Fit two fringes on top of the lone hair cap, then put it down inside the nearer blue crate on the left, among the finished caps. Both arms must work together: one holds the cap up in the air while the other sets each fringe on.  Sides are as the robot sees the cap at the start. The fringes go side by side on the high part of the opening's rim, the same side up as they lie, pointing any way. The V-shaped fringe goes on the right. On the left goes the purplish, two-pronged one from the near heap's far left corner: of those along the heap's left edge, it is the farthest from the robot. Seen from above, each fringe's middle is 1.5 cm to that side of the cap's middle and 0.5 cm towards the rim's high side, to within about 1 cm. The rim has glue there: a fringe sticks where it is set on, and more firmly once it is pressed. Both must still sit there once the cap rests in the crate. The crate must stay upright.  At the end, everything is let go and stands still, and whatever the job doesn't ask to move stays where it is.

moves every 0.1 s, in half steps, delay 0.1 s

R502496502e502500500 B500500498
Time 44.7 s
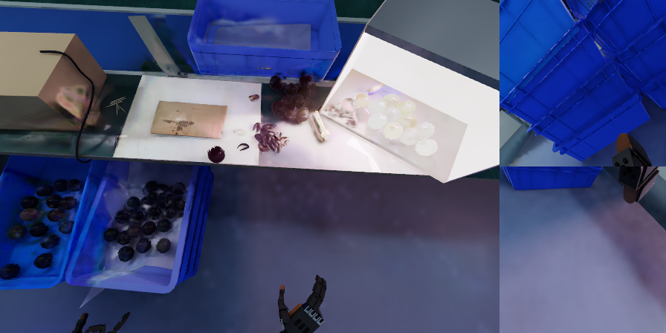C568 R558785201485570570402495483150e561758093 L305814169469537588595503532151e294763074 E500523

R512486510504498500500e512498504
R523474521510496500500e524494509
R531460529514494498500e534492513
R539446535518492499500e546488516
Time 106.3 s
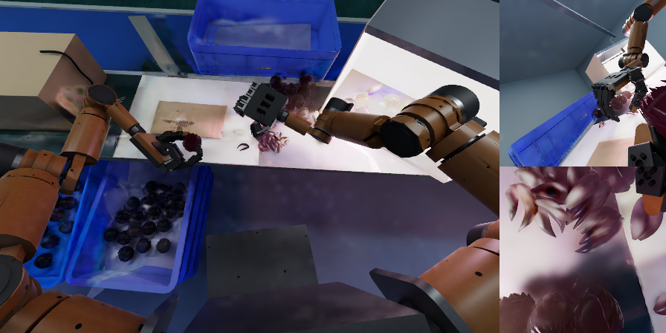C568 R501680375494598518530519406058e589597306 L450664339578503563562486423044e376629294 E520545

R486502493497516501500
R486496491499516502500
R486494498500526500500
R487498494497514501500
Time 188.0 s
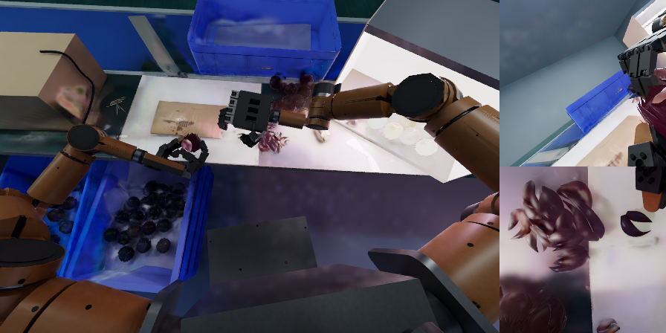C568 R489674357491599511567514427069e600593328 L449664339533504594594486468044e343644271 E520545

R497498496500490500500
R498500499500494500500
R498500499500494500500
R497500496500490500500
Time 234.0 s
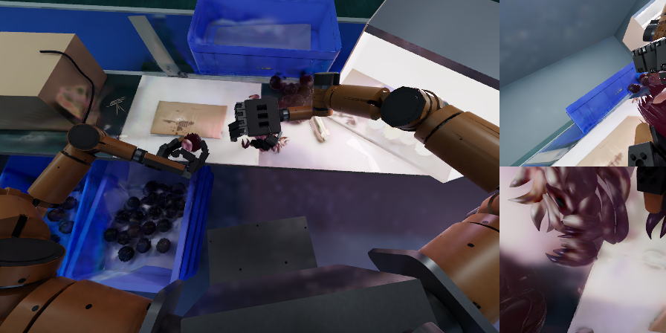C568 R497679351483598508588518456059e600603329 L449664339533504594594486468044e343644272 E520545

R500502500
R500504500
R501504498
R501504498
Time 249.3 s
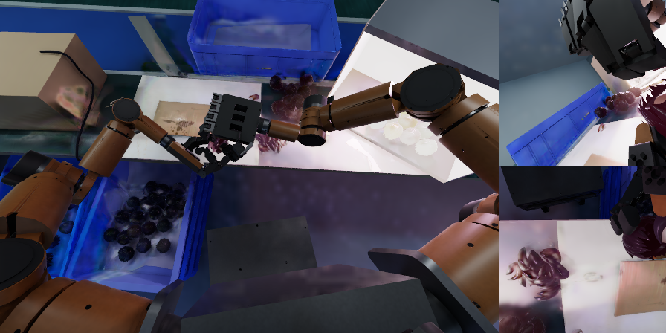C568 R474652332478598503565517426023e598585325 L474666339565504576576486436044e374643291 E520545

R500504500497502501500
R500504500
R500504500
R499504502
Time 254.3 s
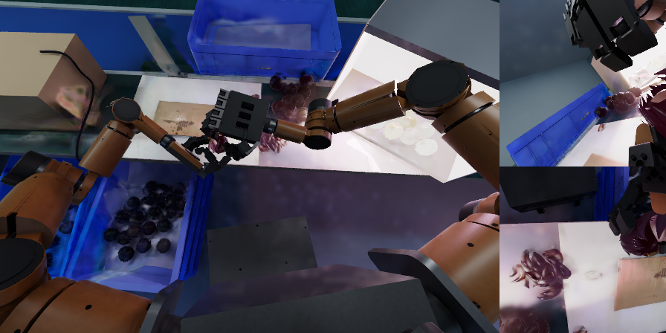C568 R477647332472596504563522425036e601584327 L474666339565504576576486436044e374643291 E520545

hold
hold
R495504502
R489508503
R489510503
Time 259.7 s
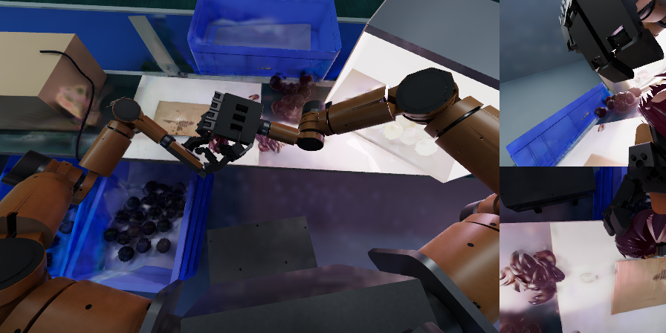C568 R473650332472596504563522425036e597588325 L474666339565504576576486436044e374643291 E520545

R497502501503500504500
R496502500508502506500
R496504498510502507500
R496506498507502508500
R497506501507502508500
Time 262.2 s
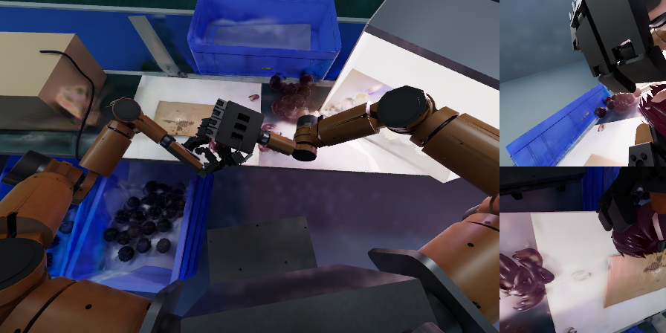C568 R470654333462591517558537427036e593599324 L474666339565504576576486436044e374643291 E520545

R502506501
R502504501
R499504502
R499506502
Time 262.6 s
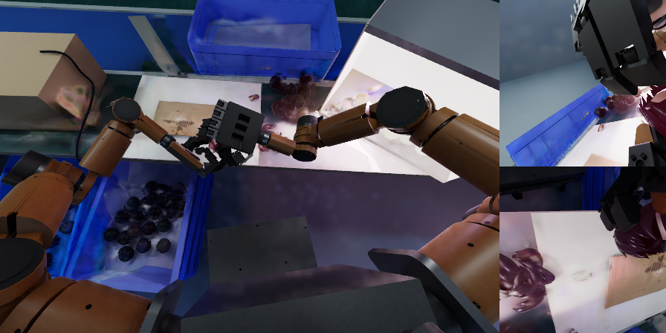C568 R470655334462591517558537427036e593599324 L474666339565504576576486436044e374643291 E520545

R500500500
R500500500
hold
hold
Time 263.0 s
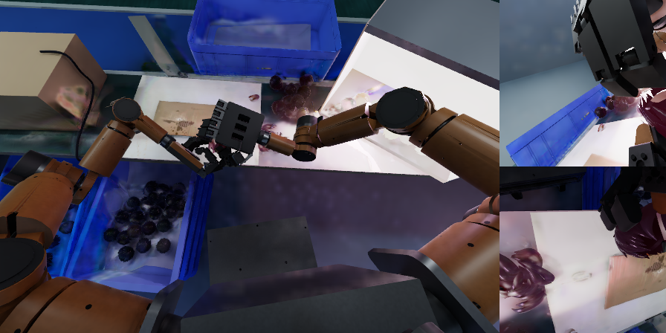C568 R470655334462591517558537427036e593599324 L474666339565504576576486436044e374643291 E520545

R501494498
R502490496
R504480497
R504472497
R510462498
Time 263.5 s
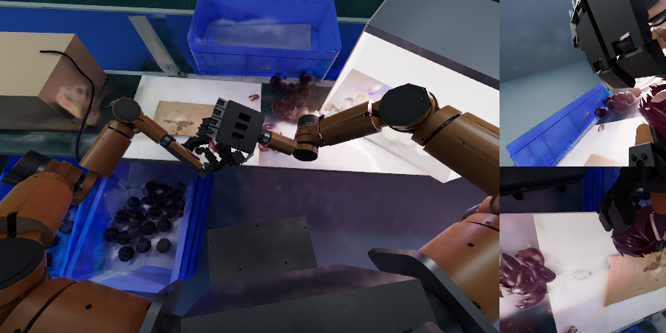C568 R471651333462591517558537427036e595595325 L474666339565504576576486436044e374643291 E520545

R516456499
R537454503
R555452506
R561452509
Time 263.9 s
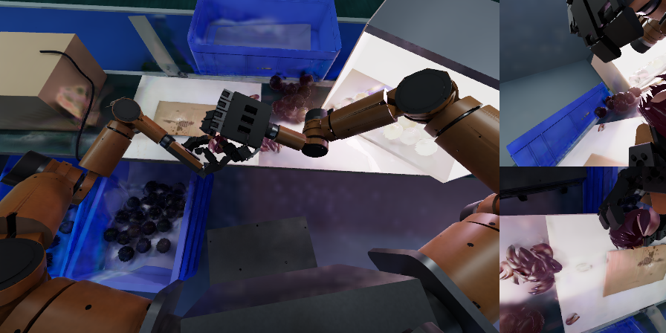C568 R479641333462591516558537427035e601586327 L474666339565504576576486436044e374643291 E520545

R561454509
R535474507e523464499
R507494504e499484493
hold
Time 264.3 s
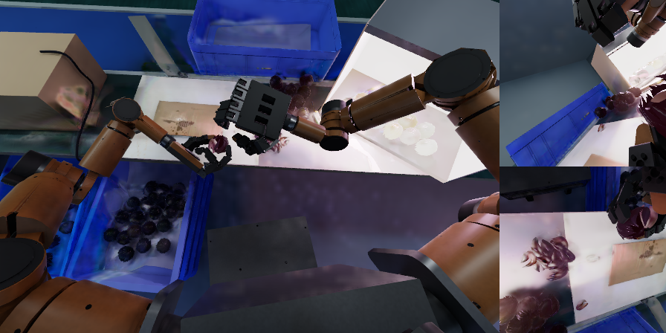C568 R487636334462591517558537427035e608579329 L474666339565504576576486436044e373643291 E520545

hold
hold
L489500494497498501500
L480500487495498502500
L478502486495498502500
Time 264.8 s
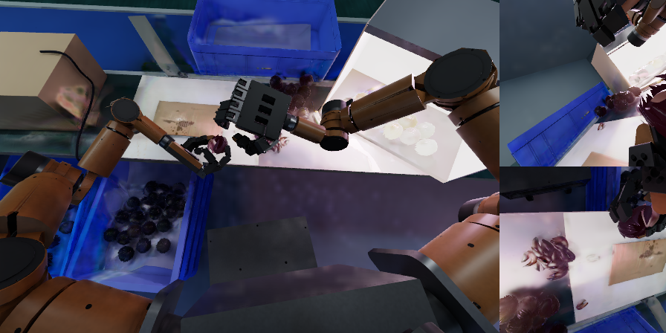C568 R487636334462591517557537427035e607578328 L472666337564506576576485437044e371643290 E520545

L477502488495496502500
L475500487496496503500
L475500487496496503500
L477502488495496502500
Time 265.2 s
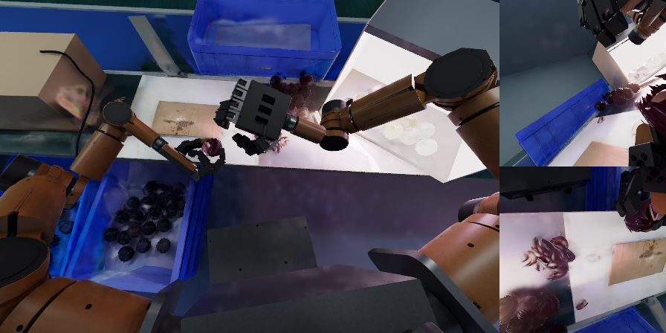C568 R487636334462591517558537427035e607578328 L466666334561511578579484441044e366644287 E520545

L482502491
L480500490496498503500
L478500486494496503500
L476500485496496503500
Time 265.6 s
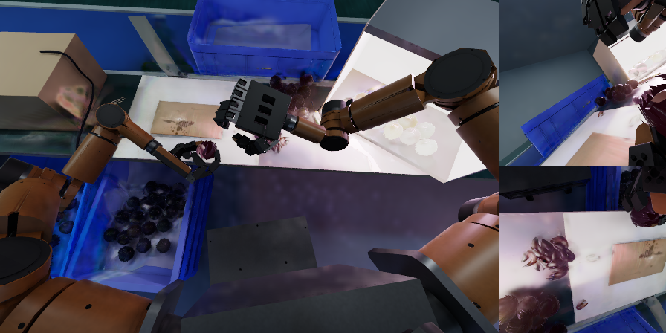C568 R487636334462591517558537427035e607578328 L463666332559514579580483443044e361644285 E520545

L475502487496496503500
L475502487495496502500
L475500487495498502500
L477502488496498503500
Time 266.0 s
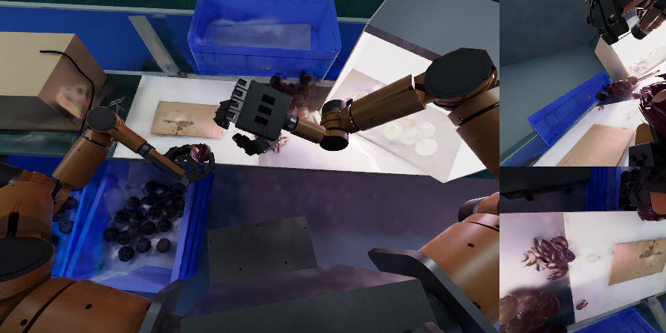C568 R487636334462591517558537427035e607578328 L457666329557518580582483445044e356643282 E520545

L482502491496496503500e488506489
L481502488495496502500e488506489
L478500486495498502500
L475500487496496503500
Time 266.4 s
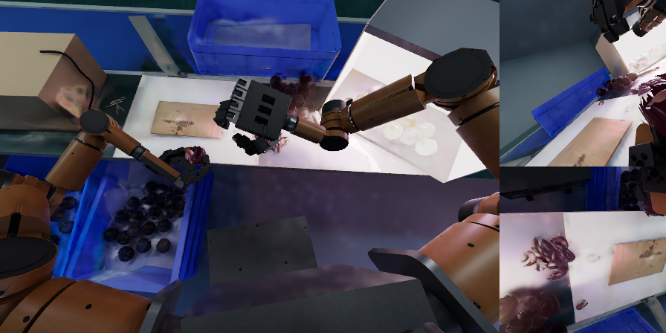C568 R487636334462591517558537427035e607578328 L453666326555522581584482448044e352643280 E520545

L477500488496496503500
L475502487494498503500
L475502487495496502500
L476502485496496503500
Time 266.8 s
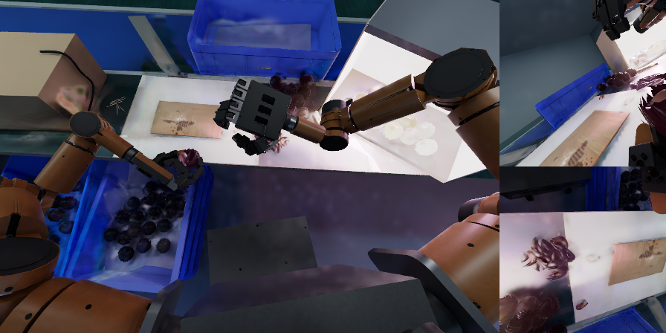C568 R487636334462591517558537427035e607578328 L447666323552526582586482452044e346641277 E520545

L481502488
L482500491496498503500
L477500488494496503500
L475502487495496502500
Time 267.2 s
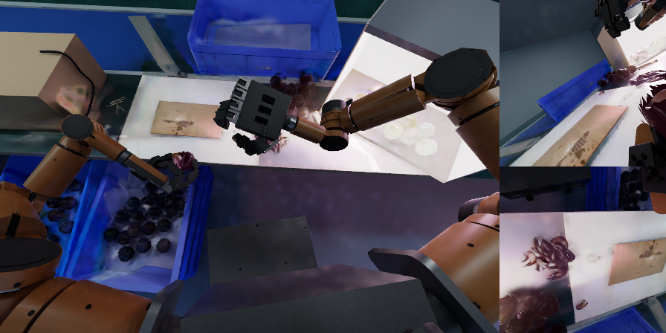C568 R487636334462591517558537427035e607578328 L443666321550530582587482454044e342639274 E520545

L475502487495496502500
L476502485495496502500
L476502485496496503500
L475502487495496504500e483494485
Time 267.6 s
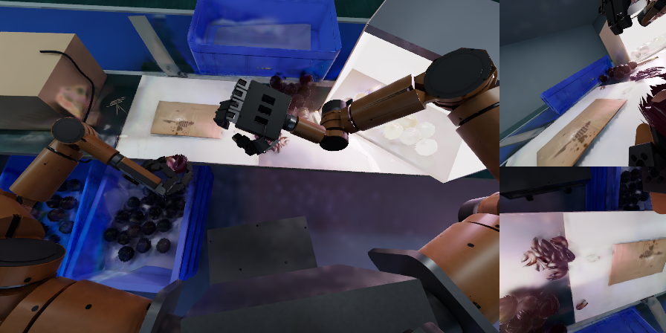C568 R487636334462591517558537427035e607578328 L437666317546534582589482458044e337636270 E520545

L480502490e489498490
L483502489497498501500
L478504486495498502500
L476506485494498503500
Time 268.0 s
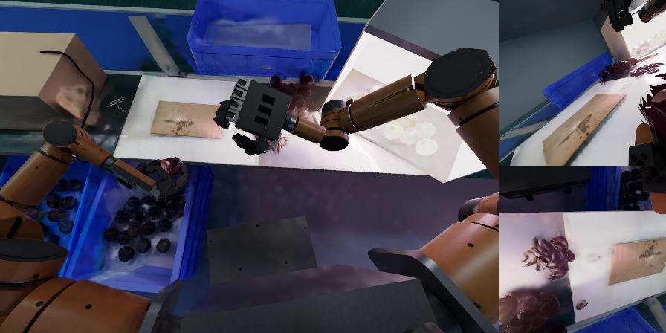C568 R487636334462591517558537427035e607578328 L433667315545537582590482459044e333634267 E520545

L478504486495496504500
L478504486496496503500
L476506485495496502500
L474506484495496502500
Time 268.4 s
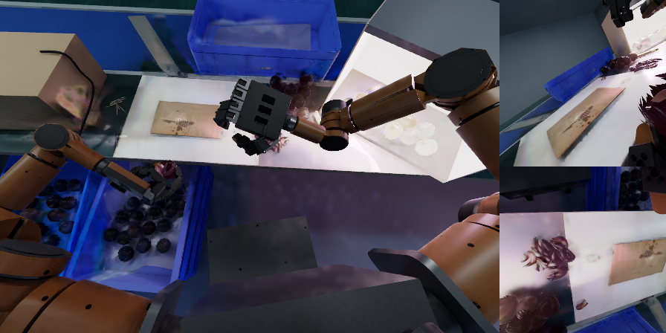C568 R487636334462591517558537427035e607578328 L428667312541540582591482463044e329630264 E520545

L480506487
L481508488495498504500e494512486
L481508485494496503500e496522482
L481508485496496500500
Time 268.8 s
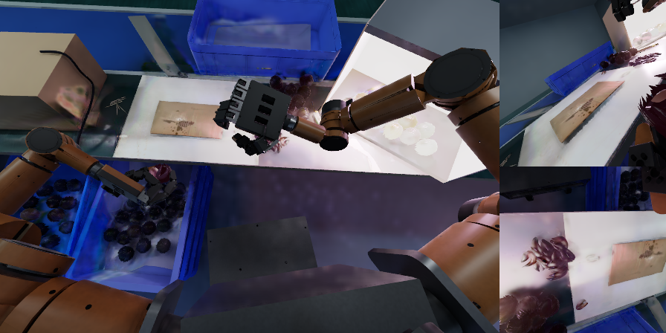C568 R487636334462591517558537427035e607578328 L424668309539544581592482466044e326629260 E520545

L477510484495498502500
L479510484495498504500
L479510484496496503500e505538478
L479508484495496502500e506544476
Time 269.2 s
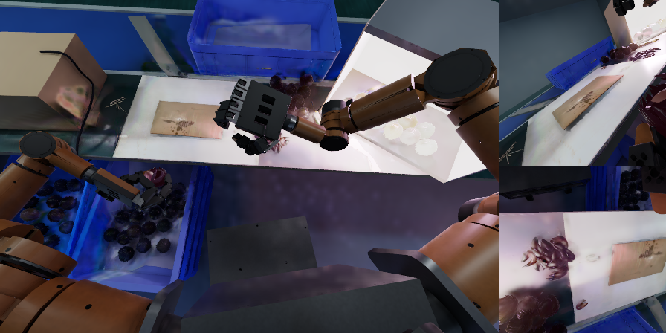C568 R487636334462591517558537427035e607578328 L418671305536548580593483469044e325634256 E520545

L486504493
L485508490497498501500
L482512486496496503500
L481514485496496503500
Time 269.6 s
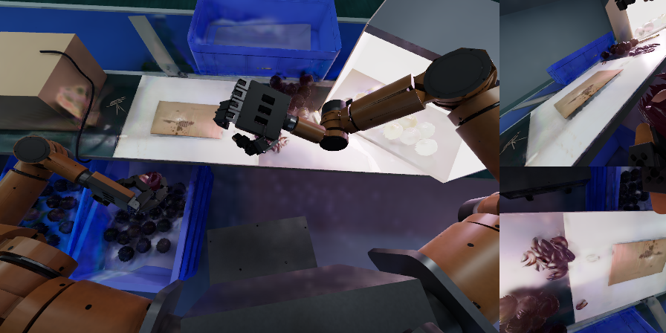C568 R486636334462591517558537427035e607578328 L415672303533550580594483471044e326639252 E520545

L481514485495498502500e506526480
L482512486495496502500e507526481
L484510487497496501500
L481514484495498502500
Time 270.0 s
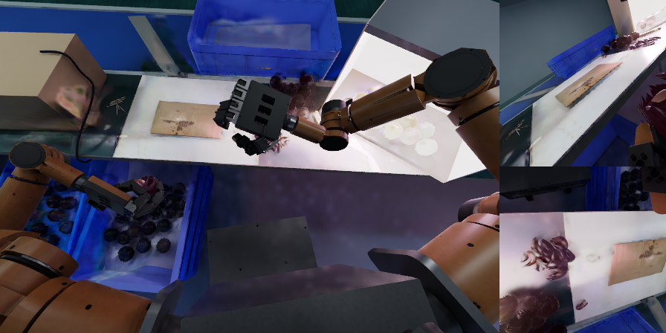C568 R486636334462591517558537427035e607578328 L411675300531554579595484474044e326643247 E520545

L484510487
L485510490497496501500
L484514487496496503500
L483514485496498503500
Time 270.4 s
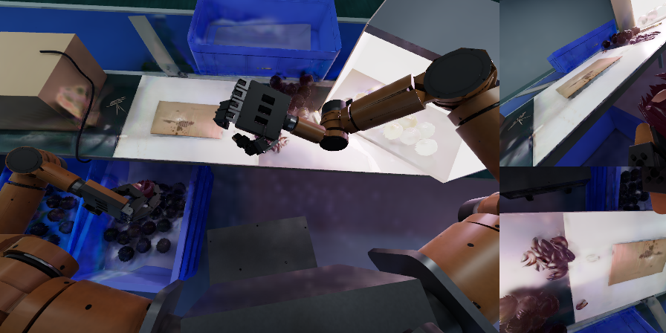C568 R486636334462591517558537427035e607578328 L407678297528556578596484477044e326645243 E520545

L483514485496498503500
L482516486495496502500e506518480
L482514486495496502500e508518480
L482512486
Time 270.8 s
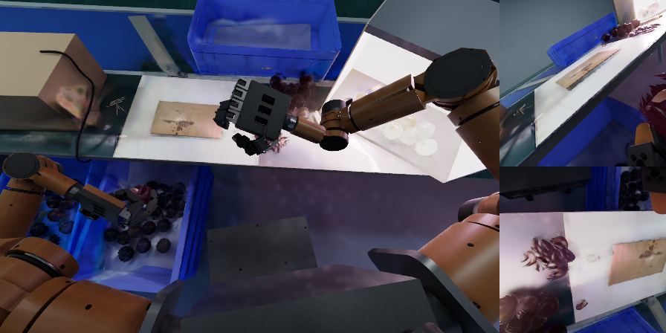C568 R486636334462591517558537427035e607578328 L404681294526560576597485479044e326647239 E520545

L486512488497498501500
L486512488496496503500
L484514487496496503500
L483514485
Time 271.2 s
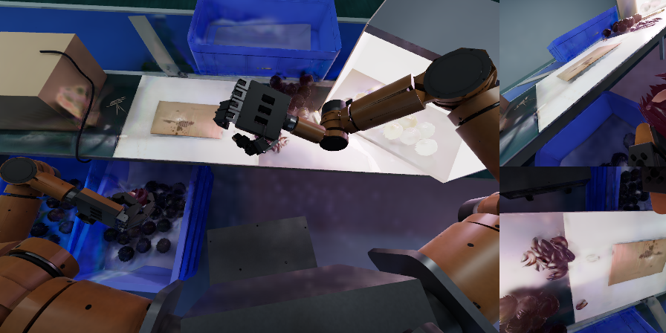C568 R486636334462591517558537427035e607578328 L400684291523562575597486482044e327649235 E520545

L483514485495498502500
L482514486495496502500
L481514485496498503500
L481516484496498503500
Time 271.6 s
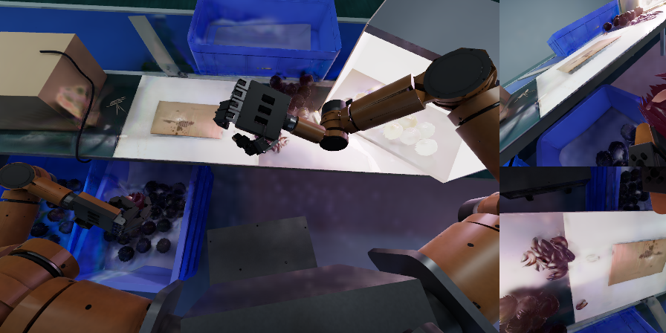C568 R486636334462591517558537427035e607578328 L396687287521565574598487484044e327650231 E520545

L488512489
L488510489497496501500
L482514486495496502500
L481516485495498502500
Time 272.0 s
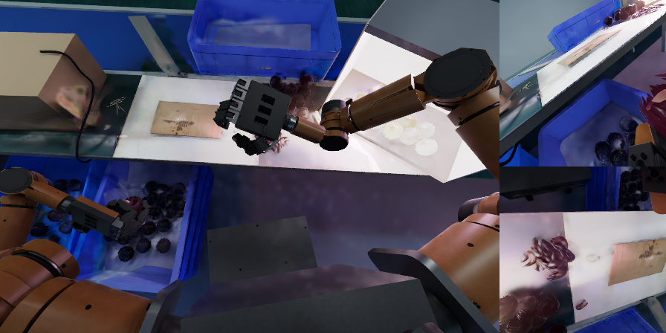C568 R486636334462591517558537427035e607578328 L393689285518566572598488486044e327650228 E520545

L483514485496498503500
L483514485496496503500
L483514485495496502500e491486482
L482514486e489482483
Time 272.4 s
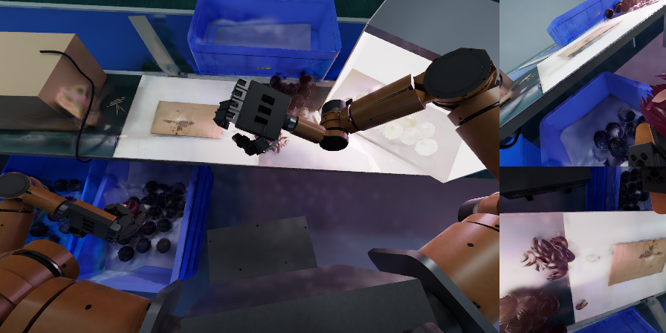C568 R486636334462591517558537427035e607578328 L389692282516569571599489489044e326649224 E520545

L484512487496498503500
L486512488
L485514485497498501500
L481514484495496502500
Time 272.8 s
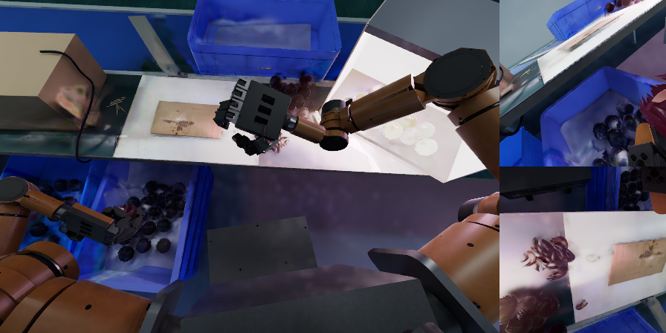C568 R486636334462591517558537427035e607578328 L385696278514571569599490491044e325647221 E520545

L481514485495496502500e491484486
L482514486495496502500e490482488
L482516482494498503500
L483516485496498503500
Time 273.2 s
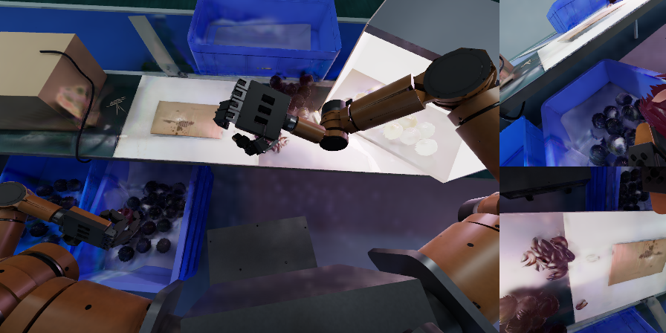C568 R486636334462591517558537427035e607578328 L382699275511574567599491493044e324645218 E520545

L486512488
L488512489495496502500
L486516488494496503500e493486492
L484518487495496502500e491484491
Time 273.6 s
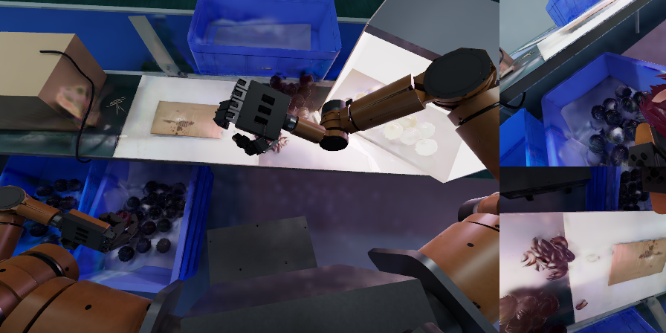C568 R486636334462591517558537427035e607578328 L378702273508576564600493497044e324644216 E520545

L483520485494496503500
L485518485494496503500
L485518485495496502500
L486516488495496502500
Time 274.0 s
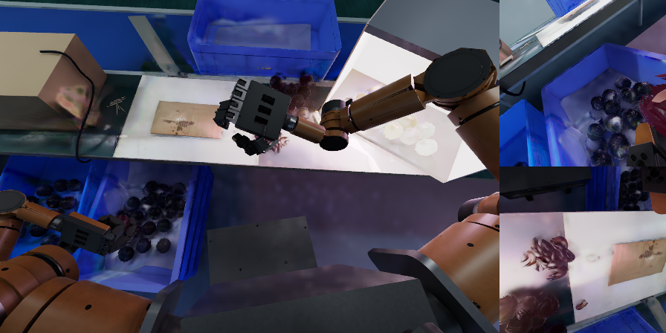C568 R486636334462591517558537427035e607578328 L375706270504579561600494500044e323643214 E520545

L488518492
L490524493
L491524491
L491524491e496490498
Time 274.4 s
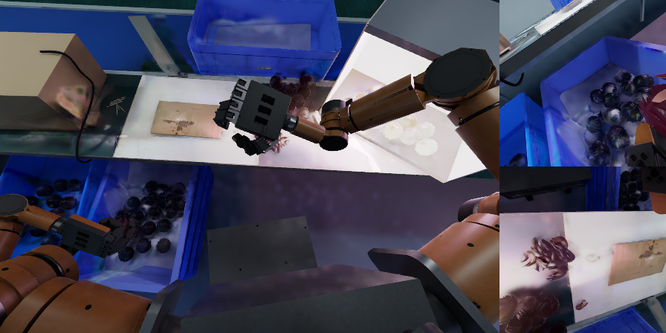C568 R486636334462591517558537427035e607578328 L373710268504579561600495501044e323642214 E520545

L490524493e496490500
L493516492
L496518495
L496524498
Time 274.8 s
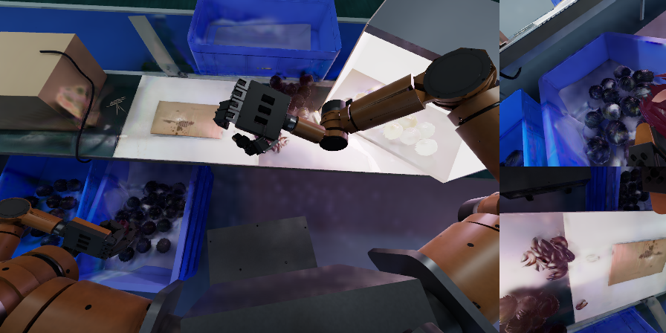C568 R486636334462591517558537427035e607578328 L371715267504579561600495501044e323642214 E520545

L497526496
L497526496
L496526498
L496518498
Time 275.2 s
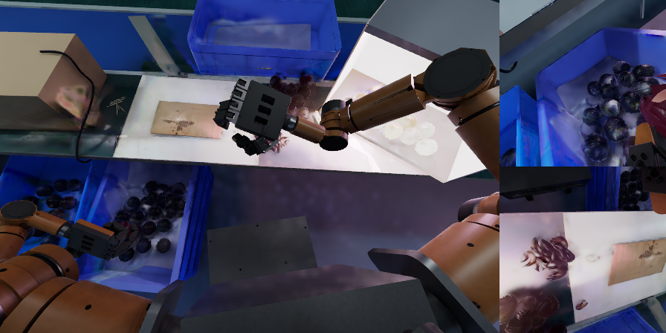C568 R486636334462591517558537427035e607578328 L370721266504580560600495501044e324643215 E520545

L498518499
L500526500
L502526501
L502522501
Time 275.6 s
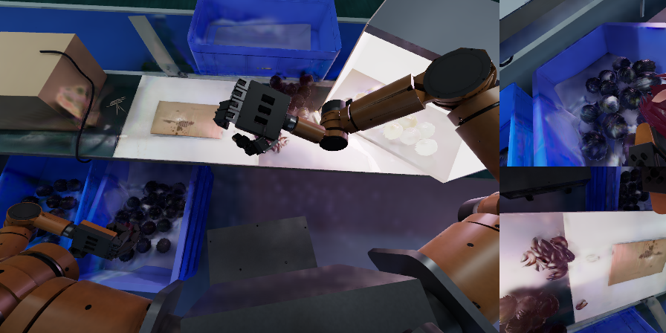C568 R486636334462591517558537427035e607578328 L370726266504580560600495501044e325644216 E520545

L500518500
L500518500
L500514500
L500512500
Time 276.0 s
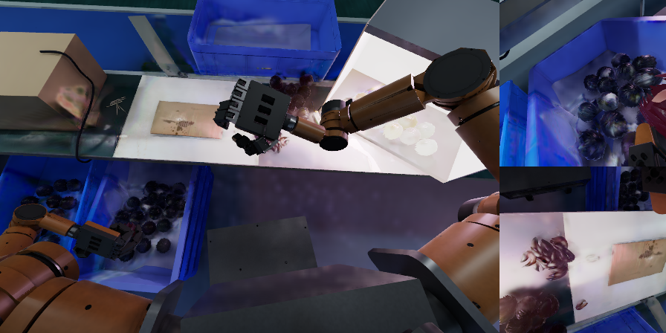C568 R486636334462591517558537427035e607578328 L370730266504580560600495501044e326646217 E520545

L500514500
L500512500
L500510500
L500510500
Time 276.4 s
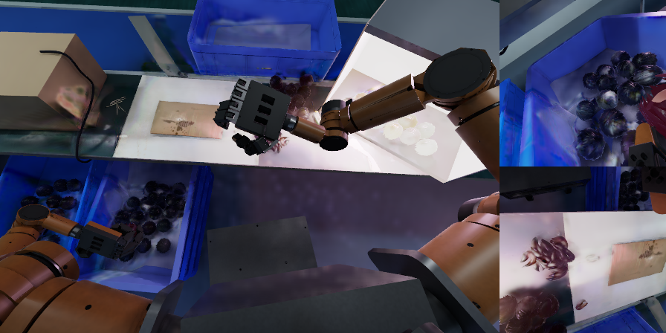C568 R486636334462591517558537427035e607578328 L370732266504580560600495501044e326647218 E520545

L500510500
L500508500
L502508501
L500506500
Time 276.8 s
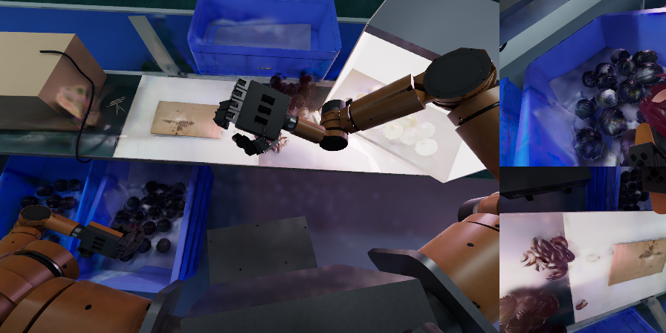C568 R486636334462591517558537427035e607578328 L370734266504580560600495501044e327648219 E520545

L500506500
L500506500
L500504500
L500504500
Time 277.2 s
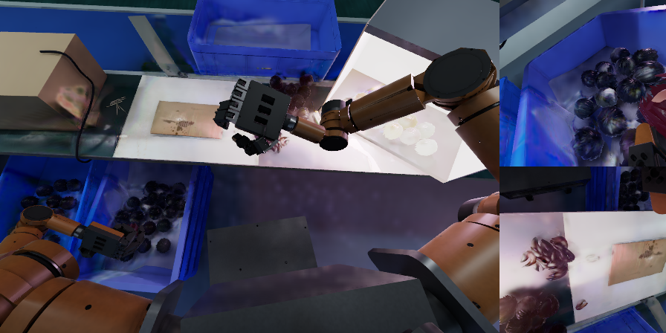C568 R486636334462591517558537427036e607578328 L370735266504580560600495501044e328649219 E520545

L500504500
L500504500
L500506500
L500506500
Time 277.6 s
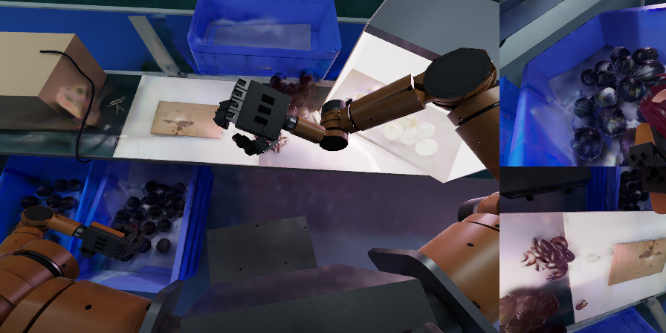C568 R486636334462591517558537427036e607578328 L370737266504580560600495501044e328649220 E520545

hold
L500504500
L500506500
L500504500
